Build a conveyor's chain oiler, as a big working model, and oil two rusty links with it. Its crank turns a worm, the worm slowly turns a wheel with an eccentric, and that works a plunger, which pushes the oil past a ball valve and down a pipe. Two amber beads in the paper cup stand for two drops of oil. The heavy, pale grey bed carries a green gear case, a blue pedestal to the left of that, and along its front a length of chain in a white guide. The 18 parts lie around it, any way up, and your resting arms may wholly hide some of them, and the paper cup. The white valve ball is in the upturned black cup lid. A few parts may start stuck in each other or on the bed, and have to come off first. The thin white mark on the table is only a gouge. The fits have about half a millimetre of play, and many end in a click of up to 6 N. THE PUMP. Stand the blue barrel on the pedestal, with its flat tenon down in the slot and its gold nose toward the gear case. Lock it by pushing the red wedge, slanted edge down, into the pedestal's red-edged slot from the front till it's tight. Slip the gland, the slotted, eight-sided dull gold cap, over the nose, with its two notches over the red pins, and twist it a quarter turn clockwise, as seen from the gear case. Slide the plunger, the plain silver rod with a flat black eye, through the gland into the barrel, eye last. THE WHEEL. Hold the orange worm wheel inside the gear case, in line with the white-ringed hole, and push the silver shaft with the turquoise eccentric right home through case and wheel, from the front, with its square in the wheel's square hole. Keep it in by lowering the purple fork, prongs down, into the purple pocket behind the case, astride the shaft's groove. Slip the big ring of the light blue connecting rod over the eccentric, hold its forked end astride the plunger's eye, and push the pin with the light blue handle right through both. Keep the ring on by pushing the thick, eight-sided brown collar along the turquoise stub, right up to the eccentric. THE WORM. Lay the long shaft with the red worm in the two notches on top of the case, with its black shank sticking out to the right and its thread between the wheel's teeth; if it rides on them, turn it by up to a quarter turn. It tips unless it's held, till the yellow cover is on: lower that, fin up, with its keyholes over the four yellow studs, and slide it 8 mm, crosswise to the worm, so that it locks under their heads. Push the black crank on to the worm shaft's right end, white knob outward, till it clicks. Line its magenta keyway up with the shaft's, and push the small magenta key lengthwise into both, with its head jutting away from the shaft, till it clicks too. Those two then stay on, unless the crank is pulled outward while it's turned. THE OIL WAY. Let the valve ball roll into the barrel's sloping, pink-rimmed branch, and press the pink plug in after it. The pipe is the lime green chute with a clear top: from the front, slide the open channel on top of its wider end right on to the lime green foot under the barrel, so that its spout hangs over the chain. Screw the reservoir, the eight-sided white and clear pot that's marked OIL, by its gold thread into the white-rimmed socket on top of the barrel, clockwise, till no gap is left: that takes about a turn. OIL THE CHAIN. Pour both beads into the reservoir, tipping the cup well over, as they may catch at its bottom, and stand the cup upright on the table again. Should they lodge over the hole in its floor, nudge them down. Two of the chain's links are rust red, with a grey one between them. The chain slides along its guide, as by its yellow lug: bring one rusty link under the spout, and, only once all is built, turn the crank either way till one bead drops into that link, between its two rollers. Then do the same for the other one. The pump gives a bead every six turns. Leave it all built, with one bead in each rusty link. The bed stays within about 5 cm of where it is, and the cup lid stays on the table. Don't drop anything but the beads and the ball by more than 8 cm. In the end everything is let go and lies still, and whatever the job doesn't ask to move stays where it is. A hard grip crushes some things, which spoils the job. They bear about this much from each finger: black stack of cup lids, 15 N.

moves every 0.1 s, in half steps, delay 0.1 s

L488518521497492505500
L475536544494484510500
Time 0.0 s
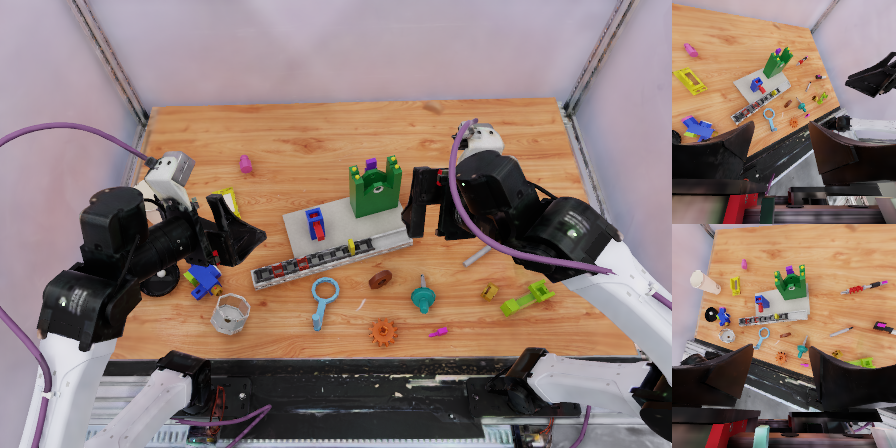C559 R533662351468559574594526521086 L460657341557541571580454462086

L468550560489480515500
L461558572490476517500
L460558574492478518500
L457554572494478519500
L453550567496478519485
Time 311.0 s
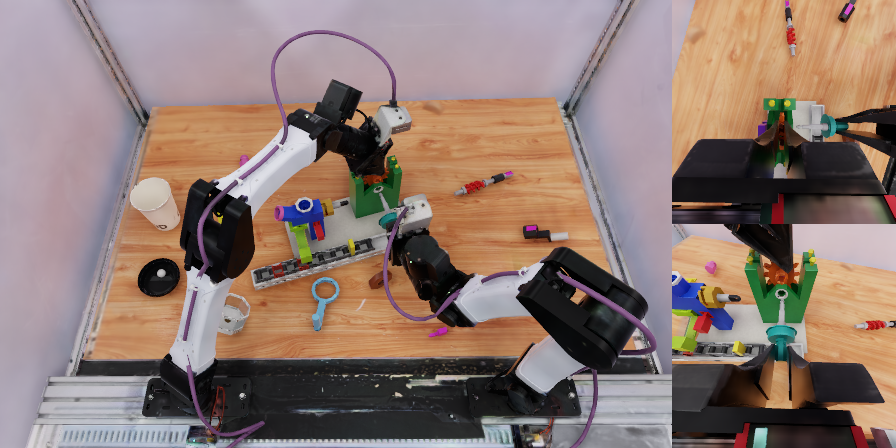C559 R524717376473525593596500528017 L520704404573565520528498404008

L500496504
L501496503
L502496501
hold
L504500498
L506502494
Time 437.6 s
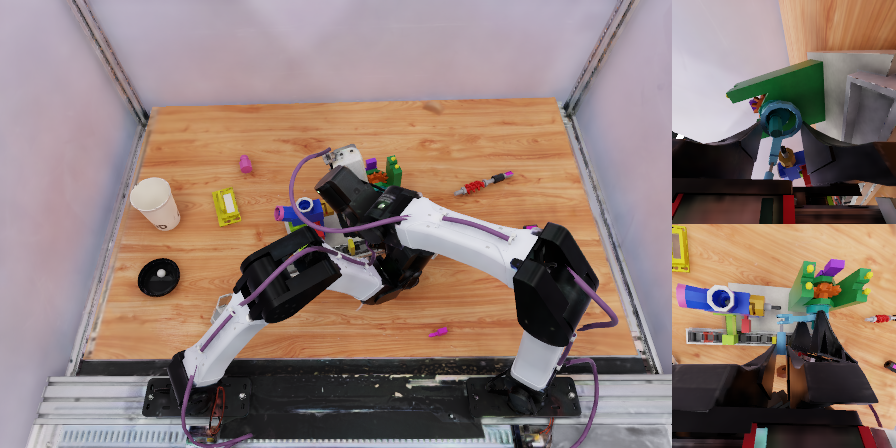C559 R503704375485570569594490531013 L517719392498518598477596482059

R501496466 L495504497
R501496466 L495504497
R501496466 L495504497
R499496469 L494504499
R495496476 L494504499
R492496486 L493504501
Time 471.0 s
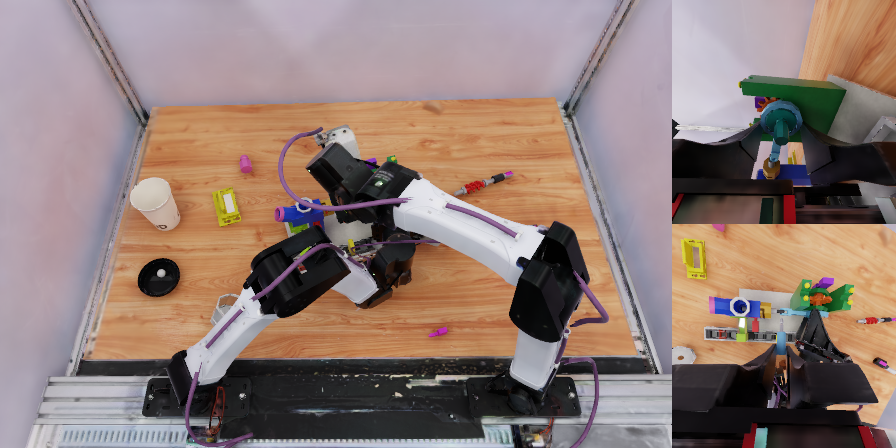C559 R501693375484572567594490533013 L517717396505500600510600499059

L460514502499482497490
L461514503499482497490
L461514503499482497490
L461512503499482497490
L461514503498482499490
L461514503498482499490
L500500500500500500490
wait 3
L479504500500490500490
L466508499501484498490
L459510500499480497490
L460508498498480508490
L460508498494480519490
L460508498490480529490
L460506498488480537490
L460506498484480544490
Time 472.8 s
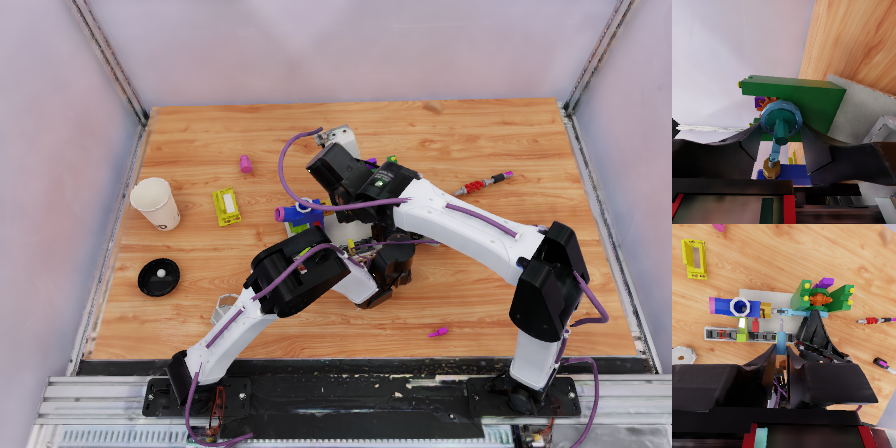C559 R501693375484572567594490533013 L517717396505501600508600499059

L460506498484482548490
L460506498491482527490
L462508499499482506490
L462508499504484489490
L462508499508484474490
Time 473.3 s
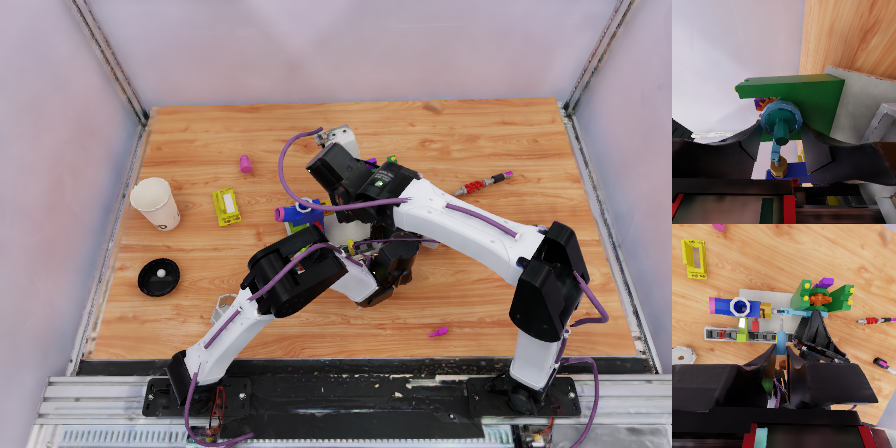C559 R501693375484572567594490533013 L517717396504504600497600496059

L463510500511484465490
L465510501513484457490
L463508500507484479490
L463508500500484500490
L463506500493484521490
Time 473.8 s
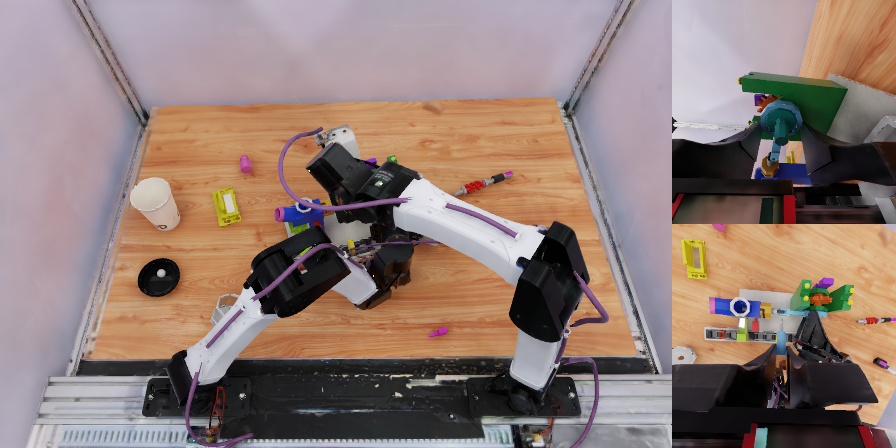C559 R501693375484572567594490533013 L516717396504499600512599500059

L463506500489484533490
L462506499484484544490
L462506499482484552490
L462506499488484534490
L463508500495484513490
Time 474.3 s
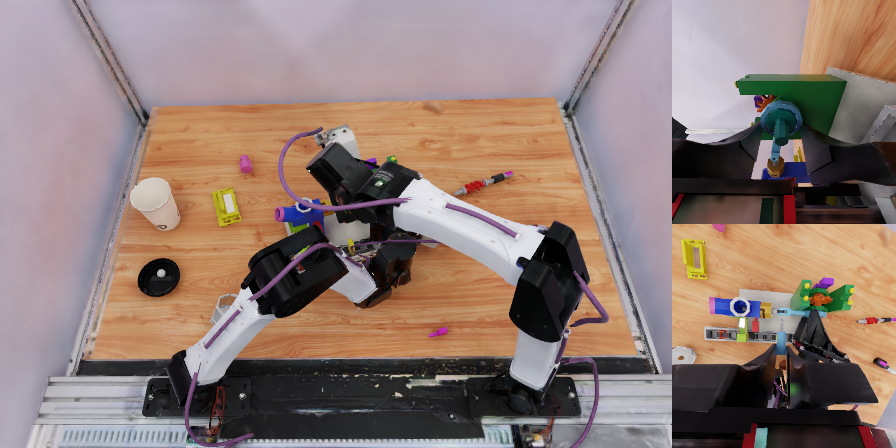C559 R501693375484572567594490533013 L516717396503503600500600497059

L463508500500484496490
L465508501503484486490
L470508499503488486490
L476506498504490489490
L483506497502492492490
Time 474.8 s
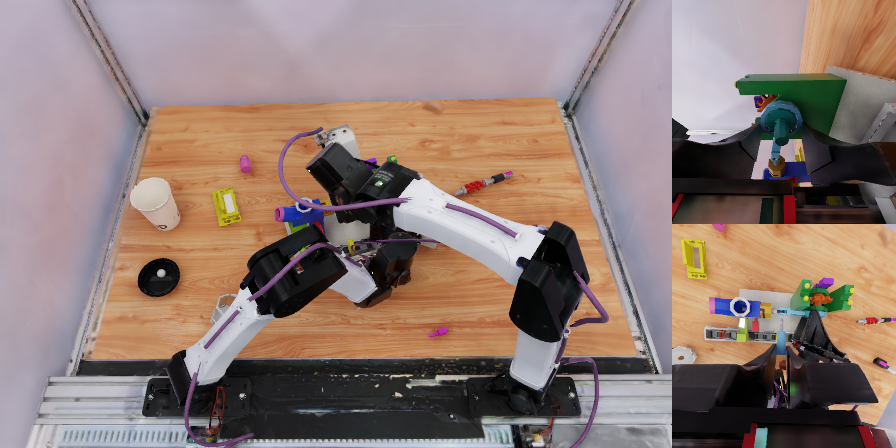C559 R501693375484572567594490533013 L516717396503503600501600497059

L489504496501494494490
L491504495501496494490
L490504497503496495490
L490504497502496497490
L490504497502496497490
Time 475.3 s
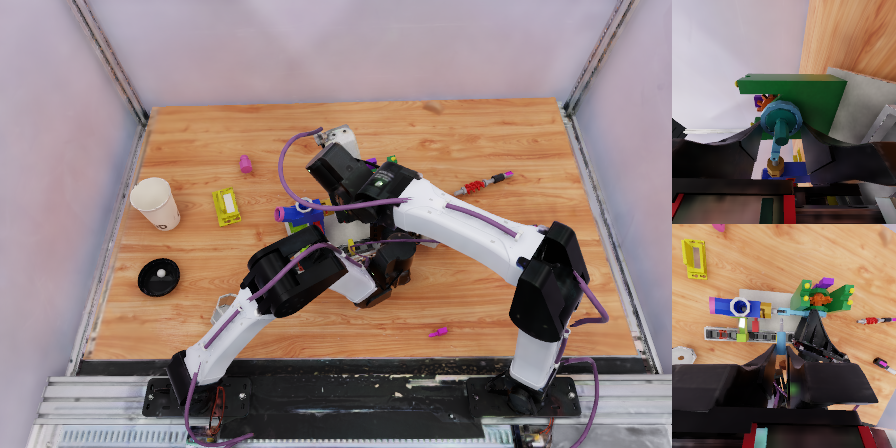C559 R501693375484572567594490533013 L516717396504503600503600497059

L490504497
L490504497
L490504497
L490504497
L490504497
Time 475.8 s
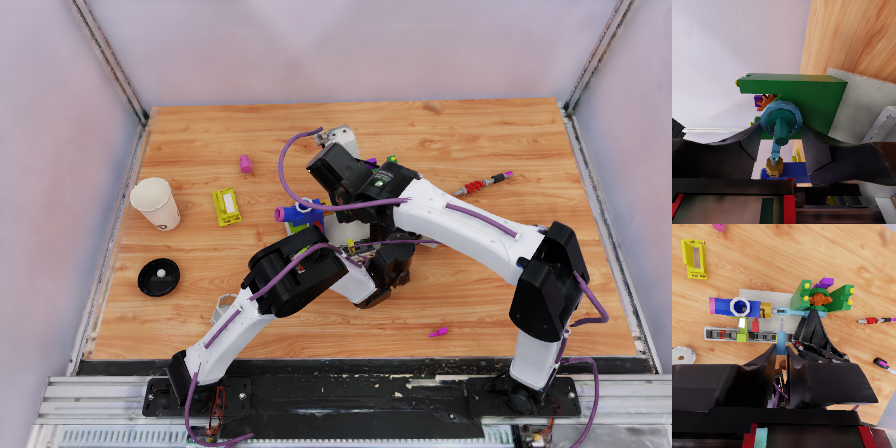C559 R501693375484572567594490533013 L516717396504502600504600498059

L491504495
L493504496
L493504496
L495504497
L495504497
